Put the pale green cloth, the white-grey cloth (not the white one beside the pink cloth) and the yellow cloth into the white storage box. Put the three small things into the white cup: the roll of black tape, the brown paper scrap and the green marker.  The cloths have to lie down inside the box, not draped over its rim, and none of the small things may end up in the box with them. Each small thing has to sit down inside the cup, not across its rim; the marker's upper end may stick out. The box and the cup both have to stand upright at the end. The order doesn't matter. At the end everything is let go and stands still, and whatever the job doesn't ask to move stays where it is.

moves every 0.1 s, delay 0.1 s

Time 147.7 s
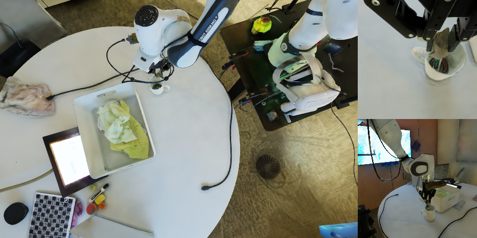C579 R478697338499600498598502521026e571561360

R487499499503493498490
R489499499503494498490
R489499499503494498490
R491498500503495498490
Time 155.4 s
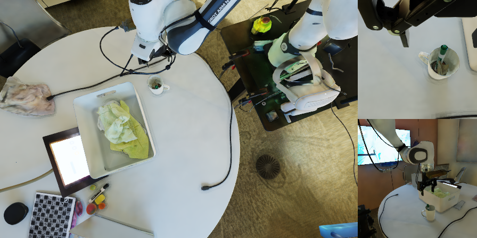C579 R481679342499600501596500529088e581552361

R501497498499497499500
R500497498499497499500
R500497498499497499500
R500497499
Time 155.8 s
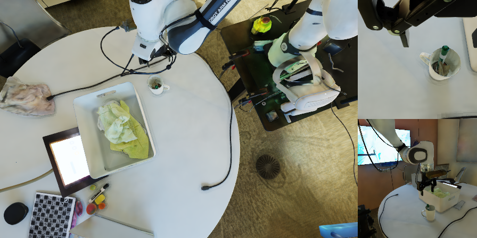C579 R481679341500600500595500530088e581552361

R499497499
R498498499
R498499499
R498500499
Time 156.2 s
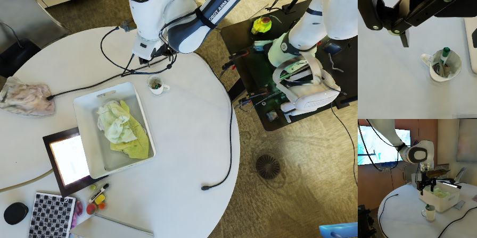C579 R482678341500600500595500532088e582552361

R497500500
R497501500
R498501500
R498502500
R499502500
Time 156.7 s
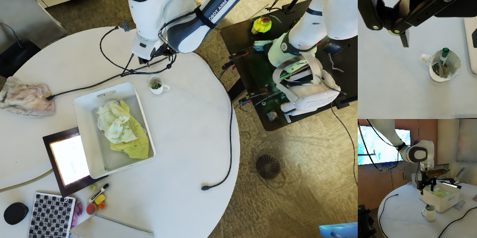C579 R481678341500600500595500532088e582552361

R499502500
R499502500
R499502500
R499502500
R499502500
R499502500
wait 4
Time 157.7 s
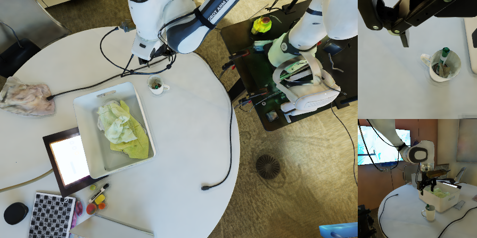C579 R481679341501600500595499532088e581552361

hold
hold
hold
hold
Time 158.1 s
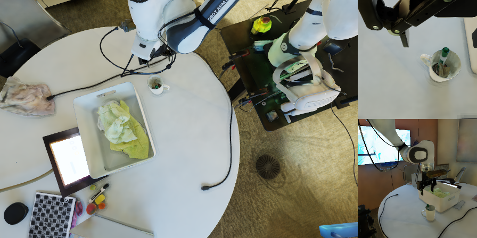C579 R481678341501600500595500532088e581552361

hold
hold
hold
hold
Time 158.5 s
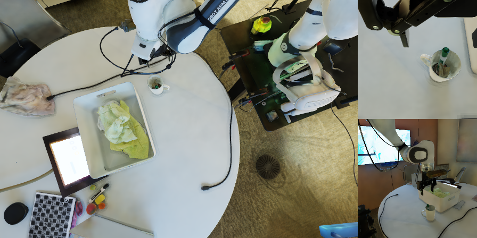C579 R481678341501600500595500532088e581552361

hold
hold
hold
hold
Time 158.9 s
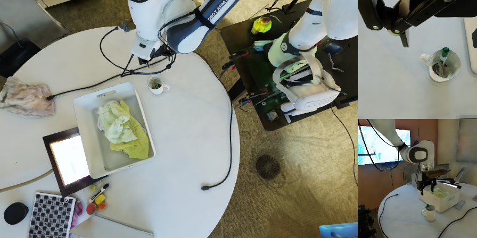C579 R481678341501600500595500532088e581552361

done
